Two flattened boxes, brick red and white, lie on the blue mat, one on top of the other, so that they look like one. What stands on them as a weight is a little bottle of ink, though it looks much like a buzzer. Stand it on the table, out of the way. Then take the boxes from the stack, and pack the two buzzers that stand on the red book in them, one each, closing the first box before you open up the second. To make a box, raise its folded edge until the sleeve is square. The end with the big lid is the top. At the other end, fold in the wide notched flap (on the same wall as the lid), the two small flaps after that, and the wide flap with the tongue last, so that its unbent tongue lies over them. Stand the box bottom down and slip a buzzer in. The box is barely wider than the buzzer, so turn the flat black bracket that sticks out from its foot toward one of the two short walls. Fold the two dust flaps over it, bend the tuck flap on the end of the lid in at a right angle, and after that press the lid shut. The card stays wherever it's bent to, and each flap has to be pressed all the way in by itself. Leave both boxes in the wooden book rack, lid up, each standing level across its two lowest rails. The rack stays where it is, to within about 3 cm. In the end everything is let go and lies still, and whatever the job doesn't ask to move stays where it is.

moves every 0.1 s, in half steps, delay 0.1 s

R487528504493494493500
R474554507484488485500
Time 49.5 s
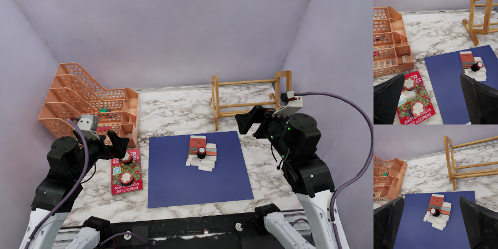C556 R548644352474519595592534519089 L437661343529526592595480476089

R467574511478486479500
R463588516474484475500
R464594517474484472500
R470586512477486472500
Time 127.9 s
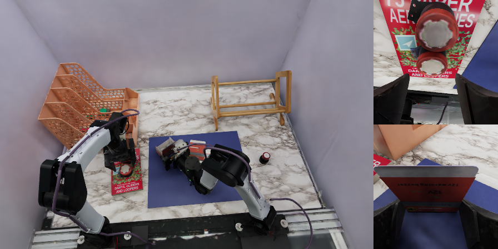C556 R474731365435506576576501565081 L428722341498600503597501525073

R501508499
R501508499
R501508499
R501508499
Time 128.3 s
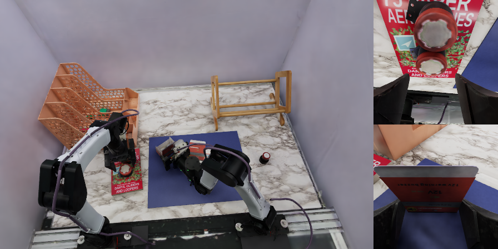C556 R474731365435506576576501565081 L429722341499600503597500525073

R501508499
R501508499
R501508499
R501508499 L499508499500494503500
R501508499 L497518500499490501500
R501508499 L497524500499486501500
R501508499 L497524503499484501500
R501506499 L498522504499484501500
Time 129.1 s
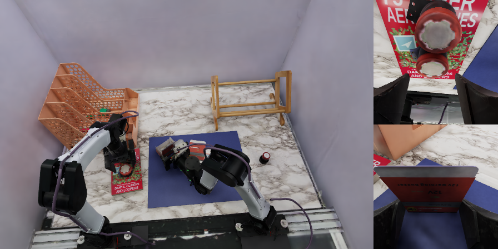C556 R474731365435506576576501565081 L428724340499600503596500527073

R501506499 L500524506500486503500
R501508499 L500526506501488501500
R501508499 L500528506501488501500
R501508499 L500522506500490500500
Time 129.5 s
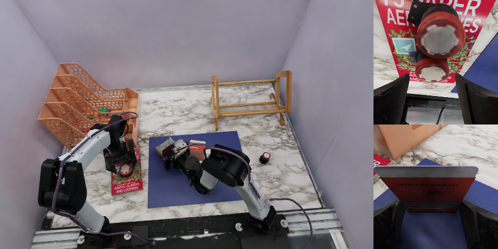C556 R474731365435506576576501565081 L428726340499600503595499531073

R501508499 L498514507500492500500
R501508499 L498510507499494501500
R501508499 L500510503
R501508499 L501510501
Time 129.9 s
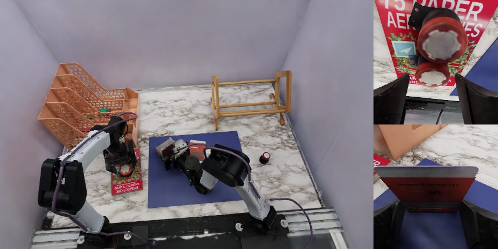C556 R474731365435506576576501565081 L428727341500600505595499532073

R501506499 L501510501
R501508499 L501508501
R501508499 L500504503
R501506499
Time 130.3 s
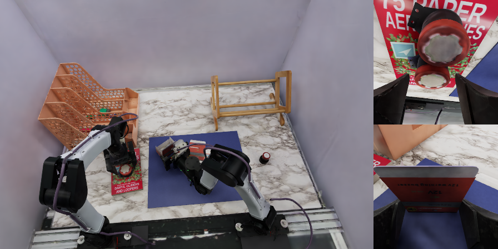C556 R474731366435506576576501565081 L428729341499600503594500534073

R501506499
R501508499
R501506499
R501506499
R501508499
R501506499
R501508499
R501508499
R501506499
R501506499
R500506497
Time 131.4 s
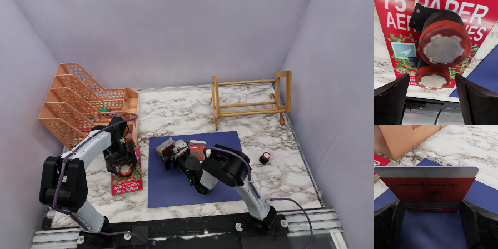C556 R474731366435506576576501565081 L428729341499600503594500535073

R501506499
R501508499
R501506499
R500506497
R500508497
R501506499 L501498501501500499483
R501506499 L501498501501500499483
R501506499 L501498501501500499487
R500506497
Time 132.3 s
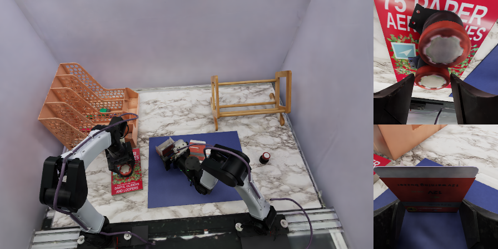C556 R474731366435506576576501565081 L428729341499600503594500535057

R500506497
R501506499
R501508499
R500506497 L501498501500500500482
R500506497 L501498499500500500482
R500506497 L501498499500500500487
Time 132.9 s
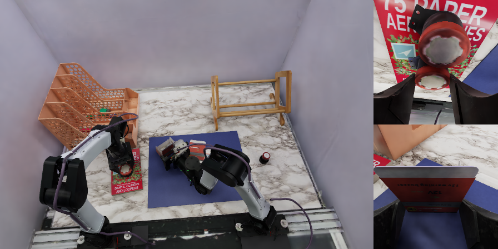C556 R474731366435506576576501565081 L428729341499600503594500535051

R501506499 L500500500500500500489
R501506499 L500500500500500500489
R499506499 L500500500500500500489
R501506499
R501506499
R500506497 L502452496503500500490
R500506497 L505406493507502499490
R500506497 L519384496506500500490
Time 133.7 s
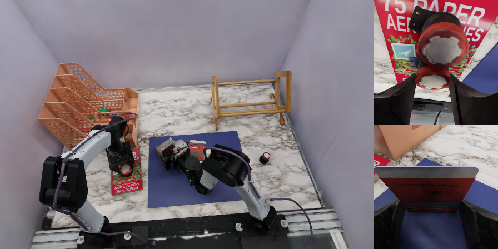C556 R474731366435507576576501565081 L428727342499600504594500535050

R500506497 L530382494501498501490
R501506499 L549426503493492504490
R499506499 L558470512486486505490
R500506497 L560502524483480508490
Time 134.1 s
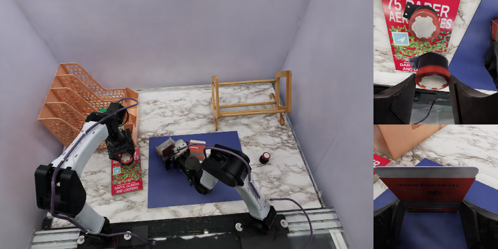C556 R474731366435507576576501565081 L434710347501599512594495534050

R499506499 L542516516483482508490
R500506497 L543508523490480507490
R500506497 L548498529494480505490
R499506499 L561494542497478506490
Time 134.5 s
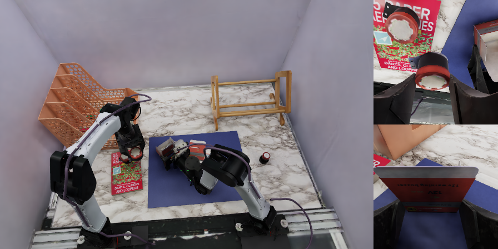C556 R474731366435507576576501565081 L442710353499600508592498540050

R499506499 L550500530495482507490
R500506497 L548506529493482507490
R499506499 L547504527493480507490
R499506499 L556500540495478507490
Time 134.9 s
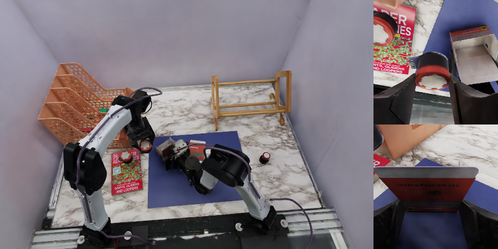C556 R474731366435507576576501565081 L452709361499600509589497546050

R500506497 L546504529495482507490
R500506497 L546506523493482507490
R499506499 L539506516491482508490
R499506499 L540504520491482508490
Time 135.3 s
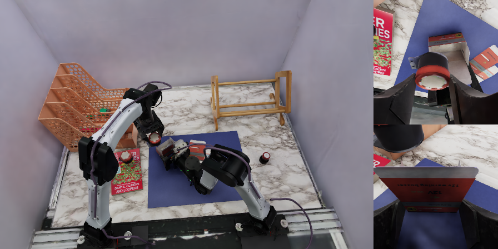C556 R474731366435507576576501565081 L461708369499599511585495552050

R499506499 L536508516491484508490
R500506497 L527510502490486510490
R500506497 L515518486487488509490
R499506499 L508522476487492509490
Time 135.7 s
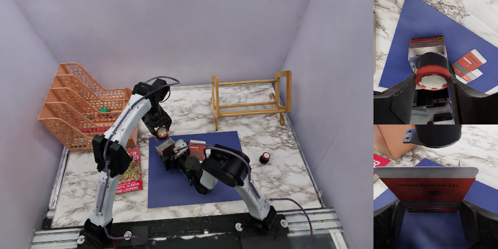C556 R474731366435507576576501565081 L469708375499599512582494557050

R499506499 L507524472487494509490
R499506499 L508526476488494508490
R499506499 L509530478488494508490
R500506497 L509534478488494508490
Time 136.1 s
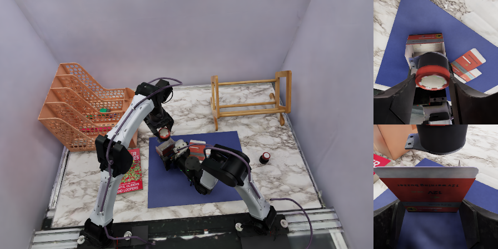C556 R474731366435507576576501565081 L471708374498599511580495559050

R499506499 L509536478488496508490
R499506499 L506534480488496508490
R499506499 L501534480488498508490
R499506499 L496532481488498508490
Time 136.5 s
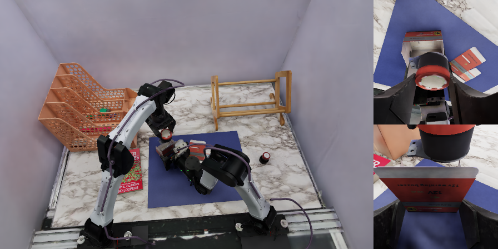C556 R474731366435507576576501565081 L472709373498600510580496560050

R499506499 L495530483488498508490
R499506499 L496528484488498508490
R499506499 L496526484490498507490
R499506499 L498524486490498507490
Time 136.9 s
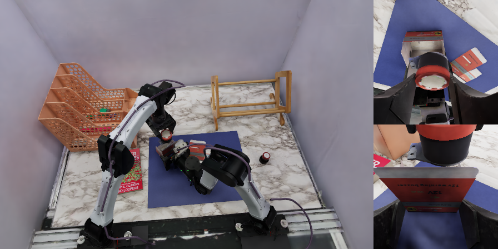C556 R474731366435507576576501565081 L473710373497600508579497561050

R499506499 L496516487494500505490
R499506499 L497506494
R499506499 L496500496
R499506499 L497494500
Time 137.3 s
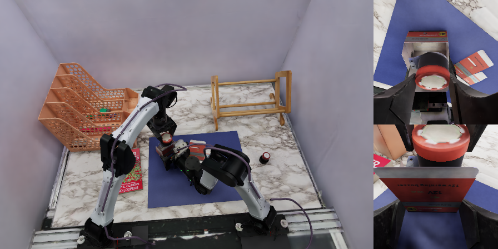C556 R474731366435507576576501565081 L473714371495600504579501561050

R499506499 L499494501
R499506499 L499494501
R499506499 L500494500
R499506499 L500494500
R499506499 L500494500
R500506497 L500494500
R499506499 L500494500
R499506499 L500494500
R499506499 L500494500
R499506499 L500494500
R499506499 L501492501
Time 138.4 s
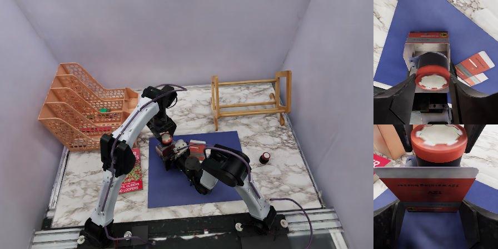C556 R474731366436507576576501565081 L472714371494600504579502561050

R499506499 L501490501
R499506499 L503490503
R499506499 L503490503
R499506499 L501490504
R499506499 L503490500507502496490
R499506499 L504492499513504493490
R499506499 L503502494510504496490
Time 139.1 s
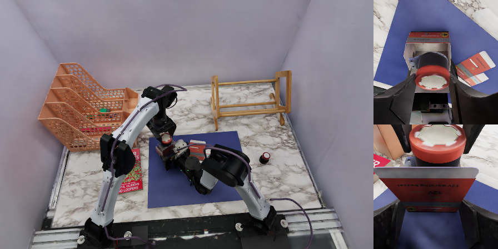C556 R474731366436507576576501565081 L472714370494600504579502561050

R499506499 L504510499507504496490
R499506499 L508524509
R499506499 L503538506499502501490
R499506499 L501538501
